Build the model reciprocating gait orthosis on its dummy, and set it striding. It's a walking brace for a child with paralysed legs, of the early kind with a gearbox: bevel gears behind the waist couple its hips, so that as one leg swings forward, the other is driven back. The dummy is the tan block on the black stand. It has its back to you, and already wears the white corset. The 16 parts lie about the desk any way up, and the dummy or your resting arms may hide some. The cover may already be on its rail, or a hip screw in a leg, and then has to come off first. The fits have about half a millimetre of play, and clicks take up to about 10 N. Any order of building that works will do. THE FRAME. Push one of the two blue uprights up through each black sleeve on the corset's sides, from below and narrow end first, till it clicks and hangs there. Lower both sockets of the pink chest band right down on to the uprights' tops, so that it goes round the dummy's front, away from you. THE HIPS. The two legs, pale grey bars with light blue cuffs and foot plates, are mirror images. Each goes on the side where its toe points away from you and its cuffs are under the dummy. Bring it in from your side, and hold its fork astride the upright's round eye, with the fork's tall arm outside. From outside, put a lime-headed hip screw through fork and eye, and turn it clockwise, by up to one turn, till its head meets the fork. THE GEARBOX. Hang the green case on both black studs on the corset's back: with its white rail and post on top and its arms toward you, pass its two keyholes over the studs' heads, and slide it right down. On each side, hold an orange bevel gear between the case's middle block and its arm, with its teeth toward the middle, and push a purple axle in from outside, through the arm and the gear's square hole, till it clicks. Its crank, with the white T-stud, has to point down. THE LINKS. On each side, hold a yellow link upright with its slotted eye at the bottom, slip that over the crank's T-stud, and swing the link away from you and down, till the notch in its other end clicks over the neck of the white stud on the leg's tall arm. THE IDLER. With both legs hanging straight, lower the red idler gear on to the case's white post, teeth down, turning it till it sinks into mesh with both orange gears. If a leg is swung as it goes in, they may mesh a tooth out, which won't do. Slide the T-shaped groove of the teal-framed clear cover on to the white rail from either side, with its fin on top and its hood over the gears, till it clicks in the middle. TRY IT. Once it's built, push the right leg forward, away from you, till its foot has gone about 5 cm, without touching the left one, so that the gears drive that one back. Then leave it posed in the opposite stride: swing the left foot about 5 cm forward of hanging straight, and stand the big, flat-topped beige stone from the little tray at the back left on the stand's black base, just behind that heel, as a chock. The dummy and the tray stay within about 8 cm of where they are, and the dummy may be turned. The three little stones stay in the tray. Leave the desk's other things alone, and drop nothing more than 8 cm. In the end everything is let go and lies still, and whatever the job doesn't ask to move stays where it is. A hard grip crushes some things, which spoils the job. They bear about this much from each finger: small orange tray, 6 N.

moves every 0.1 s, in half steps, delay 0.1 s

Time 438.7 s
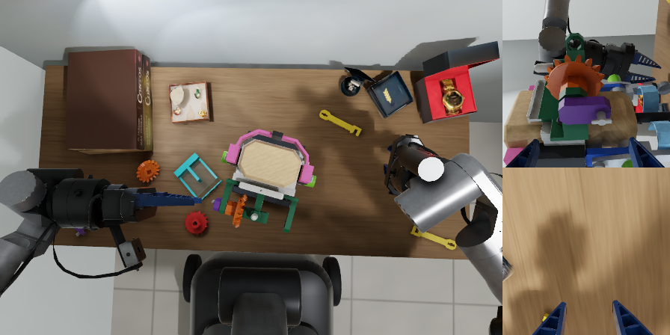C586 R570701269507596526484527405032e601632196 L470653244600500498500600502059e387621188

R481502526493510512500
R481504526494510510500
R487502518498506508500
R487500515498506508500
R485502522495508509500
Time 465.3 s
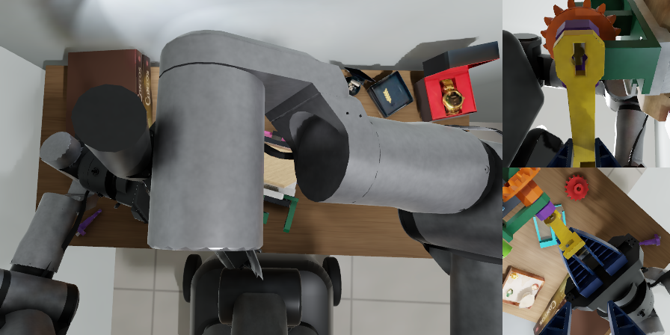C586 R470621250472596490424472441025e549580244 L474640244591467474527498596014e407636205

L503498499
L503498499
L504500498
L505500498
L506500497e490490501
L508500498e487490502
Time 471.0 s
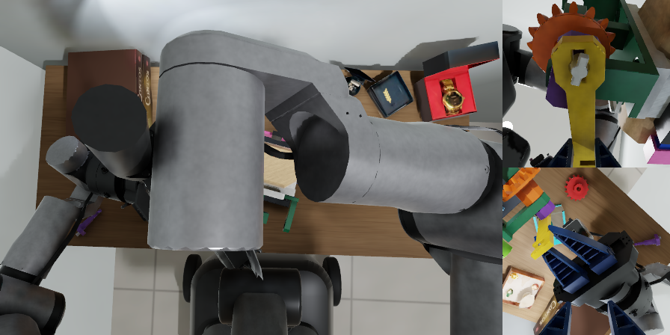C586 R470621250472596490424472441025e549580244 L479639247593468482526522594013e402634203

L505508519465500510490
L506508517465500510490
L506510517465500510490e495504484
L504512518465500510490e497508480
L504510518465498510490
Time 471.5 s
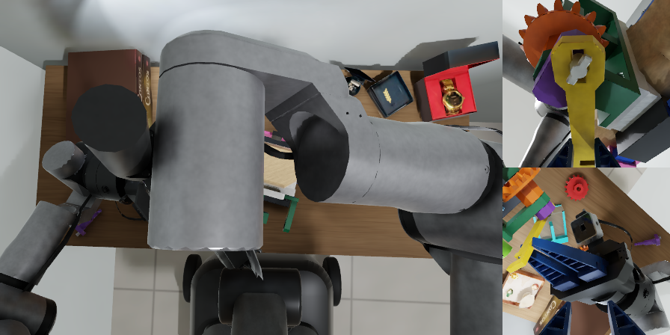C586 R470621250472596490424472441025e549580244 L480642253596473492522556580013e400632201

L505512516466498511490
L503516515466500511490
L504516514465500510490
L504516514465500510490e495500488
L503518511465500510490e497502489
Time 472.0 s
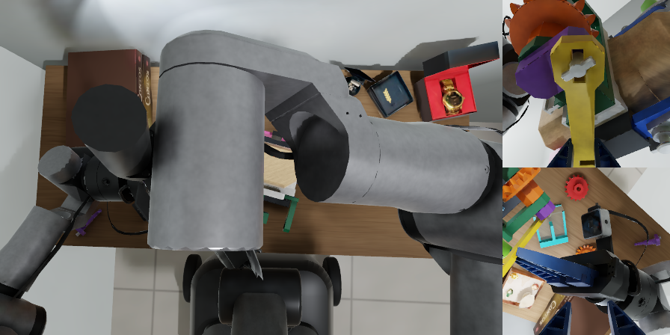C586 R470621250472596490424472441025e549580244 L481646257598482500515581556013e397630199

L503516511469500510490
L502514505474500509490
L502512505478500506490
L501506503489500503490
L501506503491500504490e503506495
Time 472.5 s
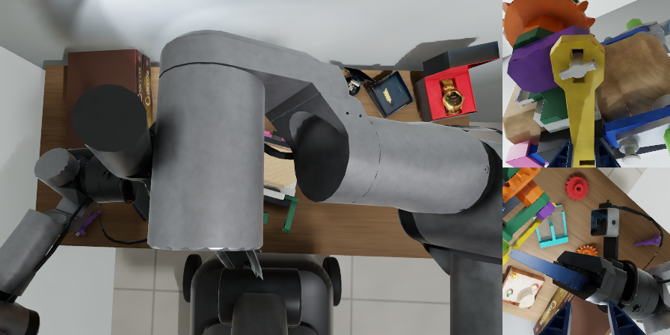C586 R470621250472596490424472441025e549580244 L482650259599488504510593537013e395629198

L501508503485500506490e502506492
L502508505484500505490
L501508503484500505490
L501506503489500503490
hold
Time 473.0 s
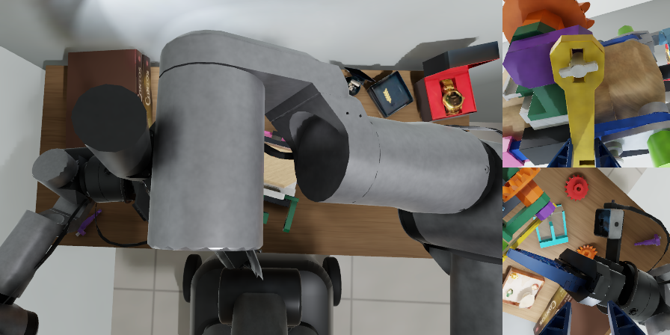C586 R470621250472596490424472441025e549580244 L482652259600493505506597523014e395629197

hold
hold
hold
L499504502495498502490
L501508503490496501490
L500508500489498503490
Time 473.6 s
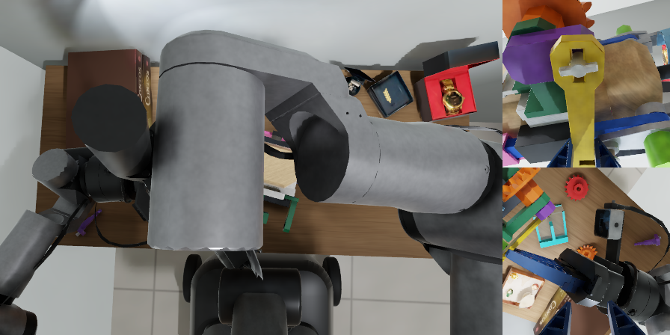C586 R470621250472596490424472441025e549580244 L482652260600494507505598520014e395628198

L501506498489500503490
L500506500489502503490
L500506500489502503490
L500506500491500504490
L500506500491500504490
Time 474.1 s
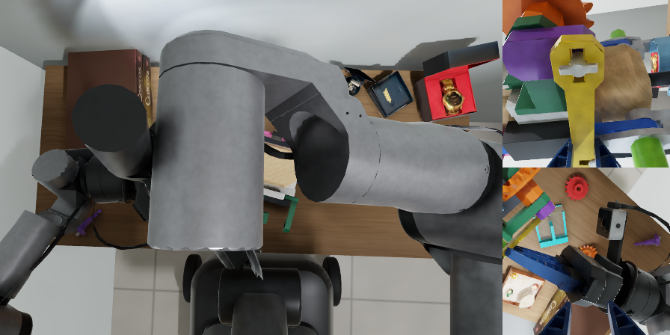C586 R470621250472596490424472441025e549580244 L482654260600497507502600510014e394627198

Le504506498
Le505508496
hold
hold
hold
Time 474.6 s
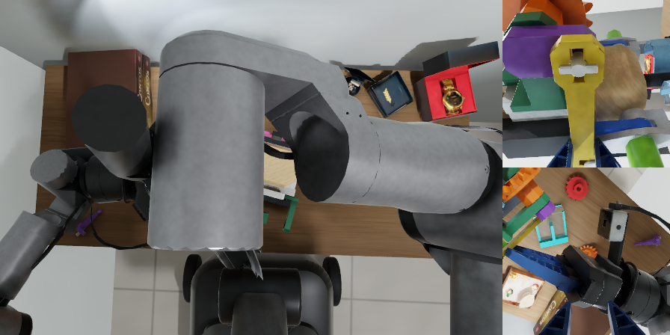C586 R470621250472596490424472441025e549580244 L482655260600499507501600507014e394627197

hold
L501504498496500500490
L501506498493500501490
L500506500492500502490
L500508500491500504490
L499506502491500504490
L499506502492500502490
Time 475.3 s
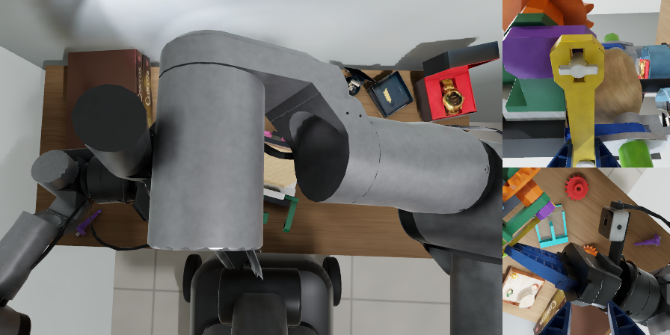C586 R470621250472596490424472441025e549580244 L482656260600500507500600500014e393627197

L500504500
L500504500
L499504502
L500504500
L500504500
L500504500
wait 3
L500500500503500499490
L500498500507500499490
L498498499504500500519
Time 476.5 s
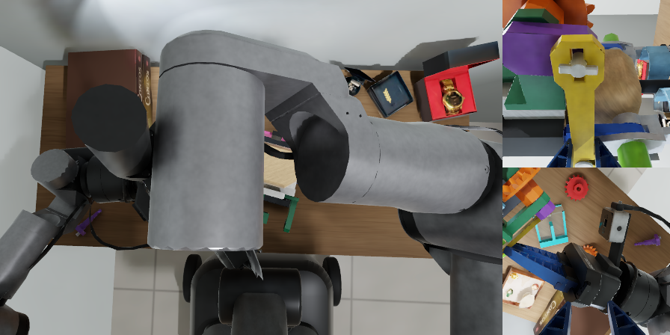C586 R470621250472596490424472441025e549580244 L483656260600501507499600500014e393627198

L498498499503500499519
L500498500501500498514
L499496502
L499494502
L501496503
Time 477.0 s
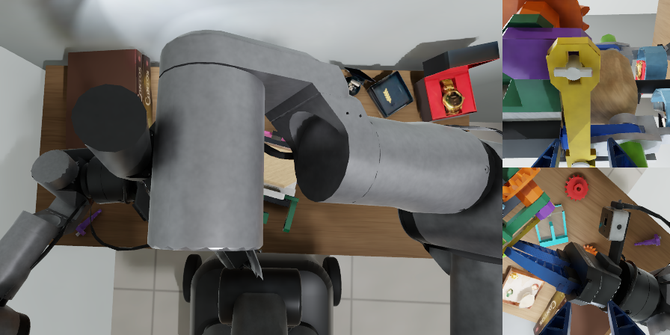C586 R470621250472596490424472441025e549580244 L482657260600501507499600500031e393627197

L502496501
L487498499
L472498500
L465502501
L470502499
L475502500
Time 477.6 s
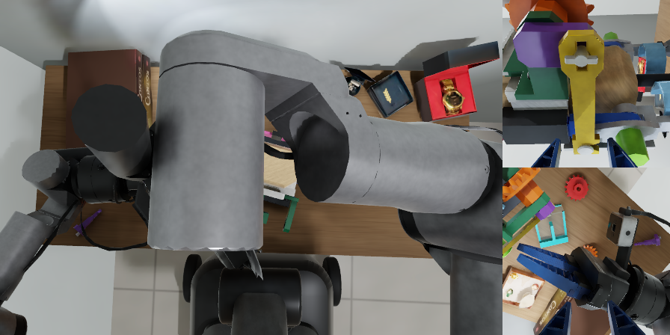C586 R470621250472596490424472441025e549580244 L477656260600500506500600500031e392626197

L479500500
L482500499
L485502498
L487502499
L488500500
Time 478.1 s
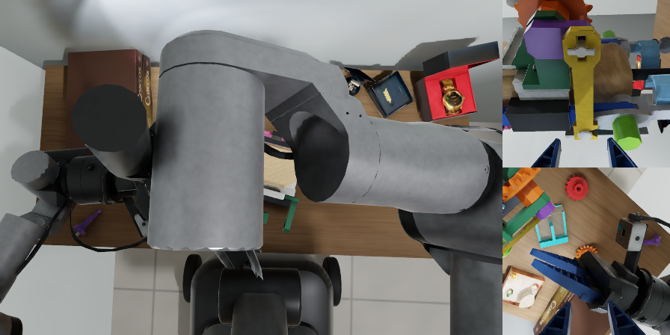C586 R470621250472596490424472441025e549580244 L473656259600500506500600500031e391625196

L488500500
L488502500
L493502501
hold
hold
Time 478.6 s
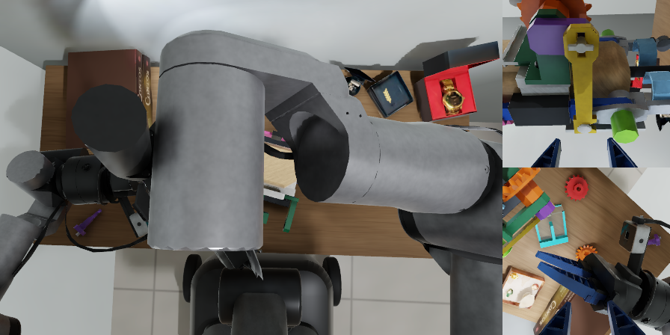C586 R470621250472596490424472441025e549580244 L472656259600500507500600500031e391623198

hold
L484506496501510514500
L472512493501522526500
L466512495501524531500
L467516493500524532500
L462518490500524532500
L459520491500524532500
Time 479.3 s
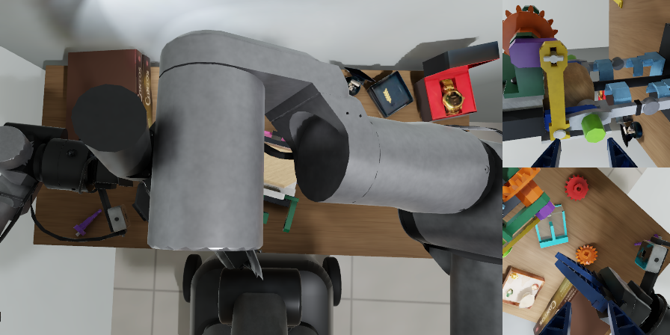C586 R470621250472596490424472441025e549580244 L462661256594529484471596504031e390614206

L459522488500524532500
L457524487498524531500
L455526486498524531500
L453528485498522531500
L452528484498522531500
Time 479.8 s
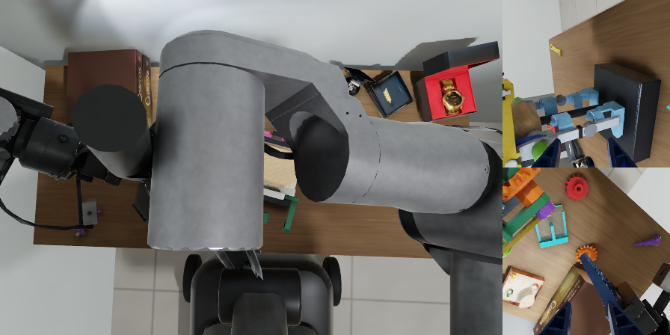C586 R470621250472596490424472441025e549580244 L452667252579551466449585511031e391608214

L450532483497522533500
L450532483497522533500
L450532483497522533500
L451534481496522532500
L451536481496522532500
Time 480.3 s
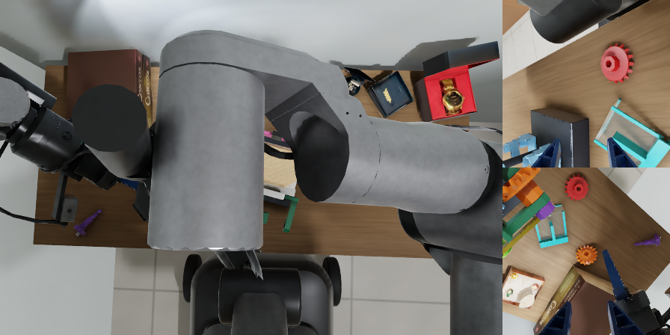C586 R470621250472596490424472441025e549580244 L438676247551570451429567521031e394604219

L449536480496522532500
L449536480496522532500
L451536481496522532500e517488523
L451538481496522532500e520488525
L449538485497522533500
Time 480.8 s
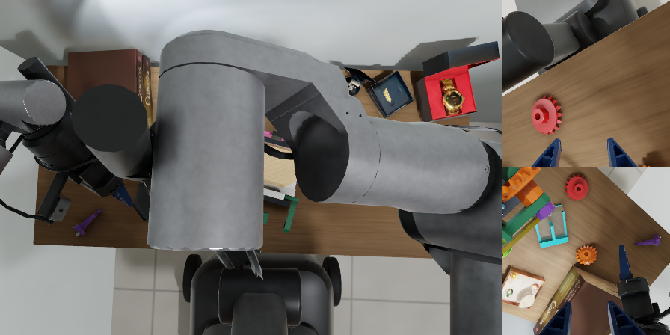C586 R470621250472596490424472441025e549580244 L424686242518578441417545534031e398603224

L451536486496522532500
L452536487496524532500
L452536487495522534500
L454534488493522533500
L458534490494522531500
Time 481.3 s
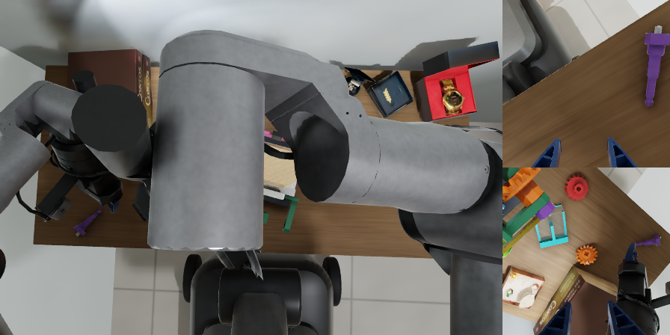C586 R470621250472596490424472441025e549580244 L411696238482576437416521550031e404605229

L476520493496512519500e524500518
L480516495497512517500e524498518
L468518500497514521500
L477520496496514519500
L484512496498508512500
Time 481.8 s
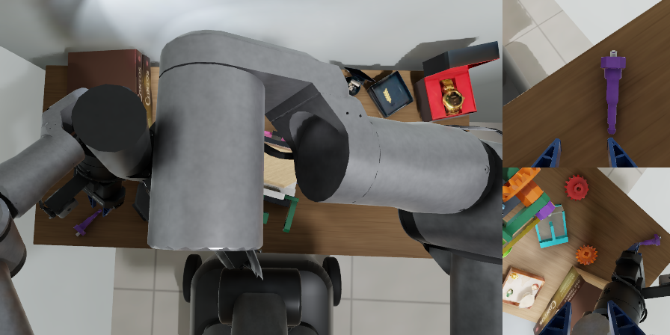C586 R470621250472596490424472441025e549580244 L404701237461569439420508560031e412609233

L488510498499506511500
L485510498499508511500
L488510498497508510500e520504509
L489508499498506508500e520502509
L489506503501506507500
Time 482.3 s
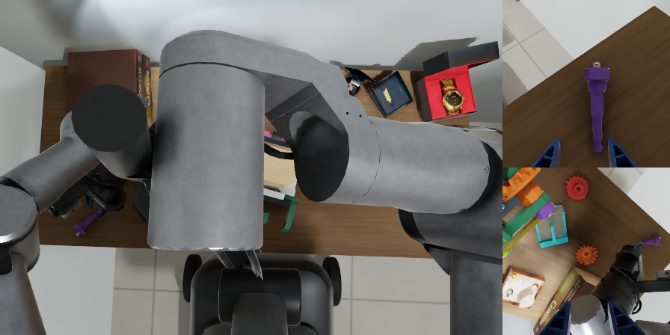C586 R470621250472596490424472441025e549580244 L400703236452564440423503564031e416612234

L490506501501506507500
L493506501500504509500
L494508499498504508500
L496506500
L498502499
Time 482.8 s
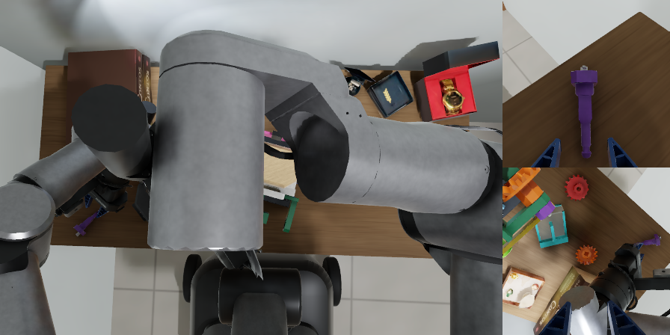C586 R470621250472596490424472441025e549580244 L399705236447561441425499566031e419613235

hold
hold
L488508489
L481514480498498499500
L481514480
L486512485
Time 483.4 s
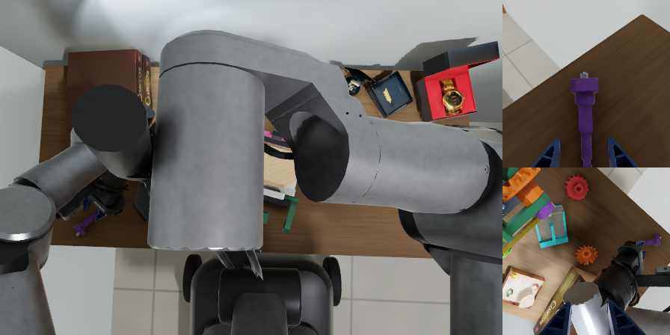C586 R470621250472596490424472441025e549580244 L396707233447560440425500566031e418615234

L489512487
L490510490
L491508492
L492506493499498502500
L494506494
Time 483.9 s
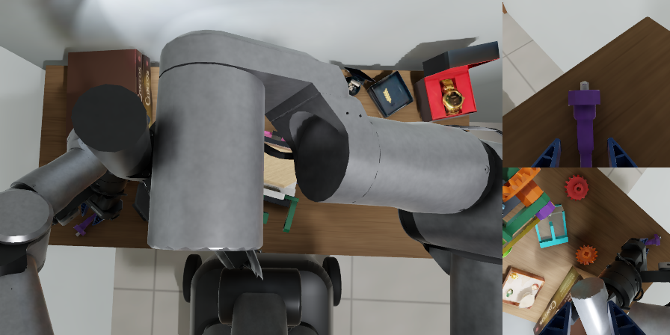C586 R470621250472596490424472441025e549580244 L394709231448560439424500565031e416616232

L497506494
L495506493
L494508494
L496506495
Le492504493
